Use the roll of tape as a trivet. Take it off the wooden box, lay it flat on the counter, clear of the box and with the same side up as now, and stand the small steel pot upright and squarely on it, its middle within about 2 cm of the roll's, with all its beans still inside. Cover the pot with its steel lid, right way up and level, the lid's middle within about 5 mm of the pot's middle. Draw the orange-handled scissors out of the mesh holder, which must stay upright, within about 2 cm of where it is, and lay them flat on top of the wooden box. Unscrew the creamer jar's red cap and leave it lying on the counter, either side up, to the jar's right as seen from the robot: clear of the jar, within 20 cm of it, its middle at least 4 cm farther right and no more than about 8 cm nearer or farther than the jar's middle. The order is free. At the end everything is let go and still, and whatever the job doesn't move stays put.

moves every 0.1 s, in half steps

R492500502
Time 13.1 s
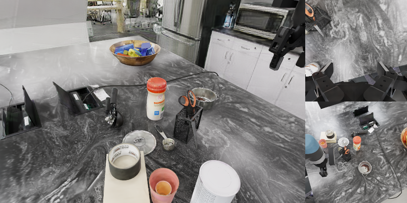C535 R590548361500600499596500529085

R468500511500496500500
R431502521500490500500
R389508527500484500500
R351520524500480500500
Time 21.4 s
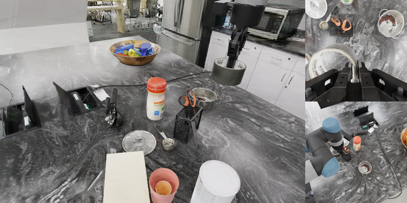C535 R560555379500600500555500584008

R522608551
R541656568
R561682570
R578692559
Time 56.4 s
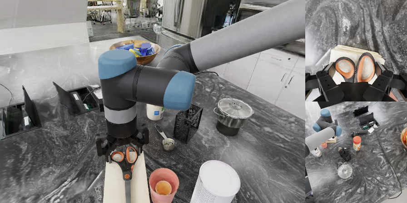C535 R483610334500600500594500535075

R504504500500500500509
R502502500500500500509
R500498500500500500508
R500472502
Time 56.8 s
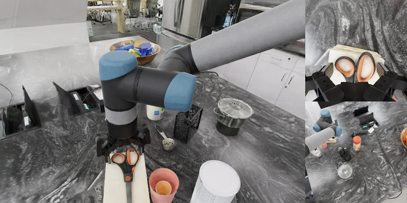C535 R483610334500600500594499535085

R500448502
R507420526500504500500
R514410547500508502500
R521404569500510502500
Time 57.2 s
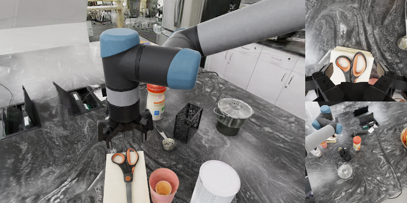C535 R485598339501600500595499532085

R521404571500510502500
R521406575500510502500
R523408575500510502500
R519424561500508502500
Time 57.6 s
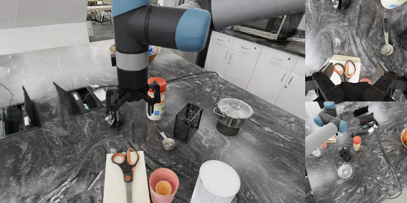C535 R489585350501600500596500527085

R514442545
R505466522
R500480512
R498490502
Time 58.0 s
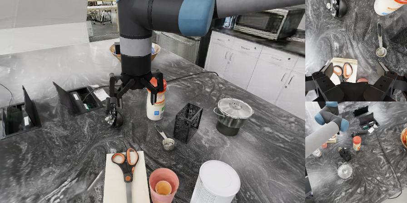C535 R490579356501600500597500525085

R498490502
R500492502
R500492502
R500494502
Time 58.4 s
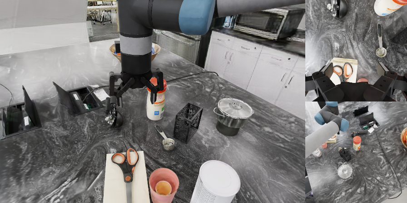C535 R490578356500600500597500525085

hold
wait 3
R512500560500502500500
R550502686500506500500
R596506798500510500500
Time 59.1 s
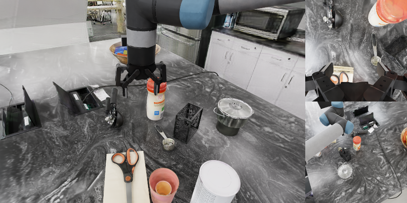C535 R495577375500600500597500523085

R579508723500506498500
R566510651500504498500
R526508553
R520510543
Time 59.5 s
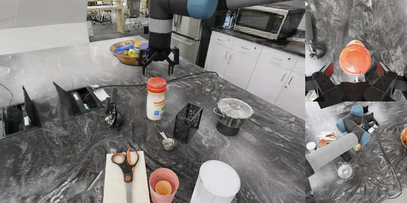C535 R506577402500600500598500520085

R498508500
R498508500
R500508498
R500510498
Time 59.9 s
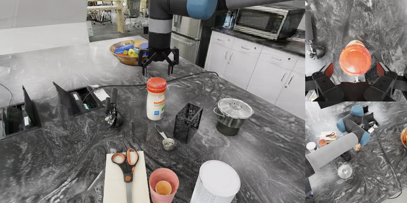C535 R506578402500600500598500520085

R500508500
R500506500
hold
hold
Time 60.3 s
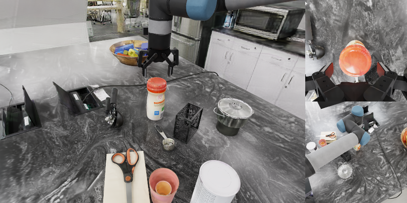C535 R506578402500600500598500520085

hold
R500506498
R500510498
R500520496
R502526496
R502530496
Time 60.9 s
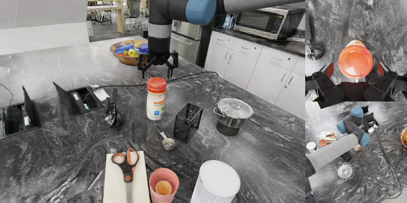C535 R506581402500600500598500520085

R502528498
R500526498
R500524498
R500518498
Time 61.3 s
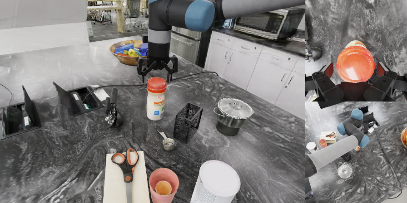C535 R506586401500600500598500520085

R502514498
R502508498
R502506498
R500504500500500500460
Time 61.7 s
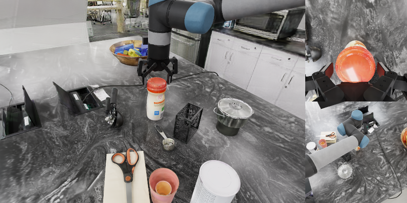C535 R506587401500600500598500520085

R500504500500500500460
R500502500500500500460
R502502498500500500460
R502502498500500500460
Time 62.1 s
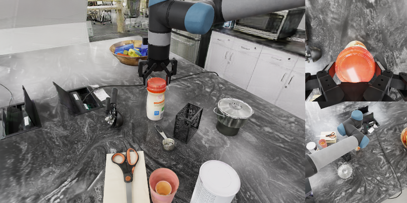C535 R506587401500600500598500520075

R502502498500500500460
R502500500500482500490
R502500498500462500490
R502502498500424498490
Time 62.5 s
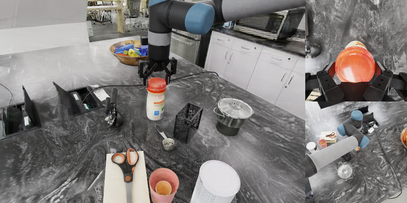C535 R506587401500600501594500535075

R502502498498400498490
R502500500498380498490
R502502500498378500490
R502502500500376500490
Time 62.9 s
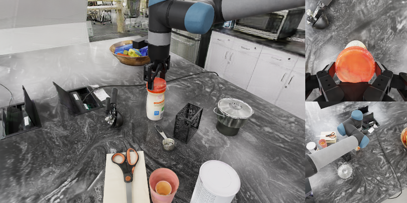C535 R506587401500600500547500588075

R500502500500376500490
R502500500500376500490
R502502500500376500490
R502502500500380500490
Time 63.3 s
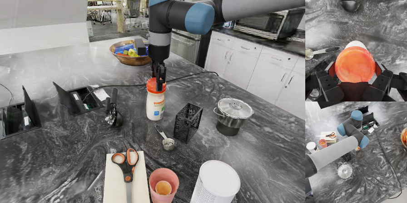C535 R506587401500600500481500598075

R500500500500386500490
R502472500498430498490
R504444502498472498490
R517412523500514500490
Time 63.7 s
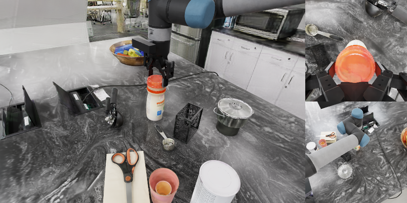C535 R507582401501600499437501578075

R530400547502526502490
R543392568502536502490
R547392574500540502490
R539410562500534502490
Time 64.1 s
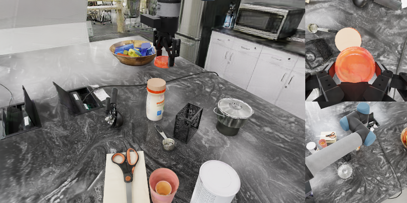C535 R513566412501600499454501589075

R530428549502526502490
R515458525502512502490
R509474514502506502490
R502486504
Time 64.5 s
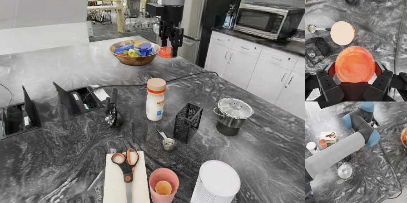C535 R516560416501600499462501592075

R502486504
R502486504
R502486504
R500490502
R500494502
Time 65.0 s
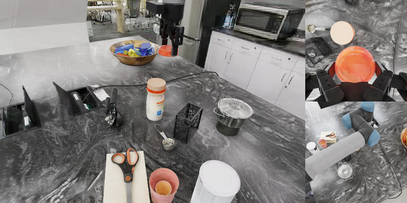C535 R516559416500600500462500593075

hold
hold
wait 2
R500516506500504500490
R499562522500512500490
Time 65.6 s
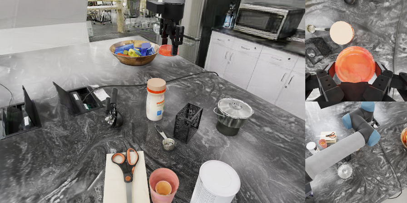C535 R516560417500600500463500593075

R502626540500526500490
R510684554498536498490
R522718553498544498490
R534726545498546498490
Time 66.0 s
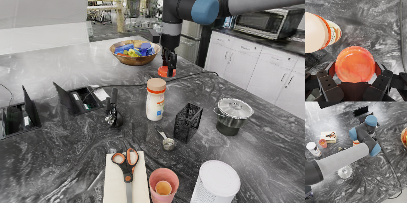C535 R518589426500600500485500599075

R541712528498544498490
R543674516498536498490
R532618505498524498490
R518562499500512500490
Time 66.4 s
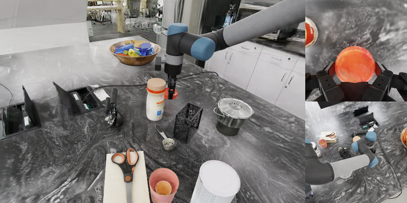C535 R524615430500600500504500600075

R508526496
R506514496
R504510496
R504510496
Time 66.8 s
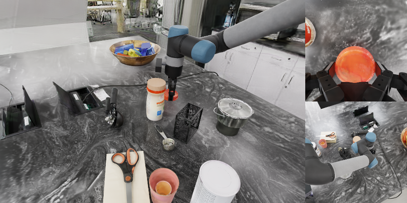C535 R524617430499600501506499600075

R504510496
R502508498
R502506500
R502504500
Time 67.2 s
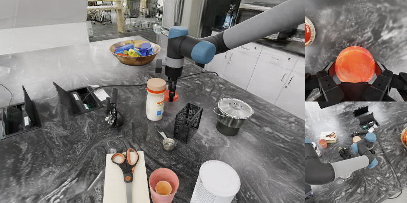C535 R525618429500600500506500600075

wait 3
R500506500
R500510500
R500520500
R500526498
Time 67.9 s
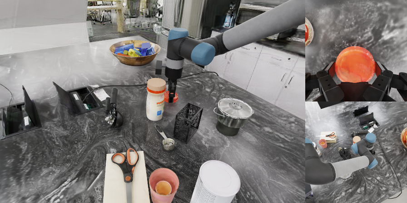C535 R525619429500600500506500600075

R500526498
R500522498
R500516500
R500512500
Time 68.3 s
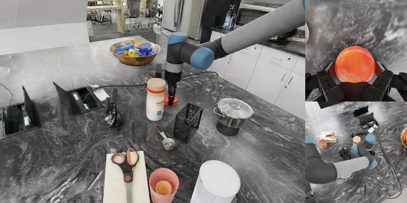C535 R525623429500600500506500600075

R500506498
hold
R500502498500500498514
R500502500500500500510
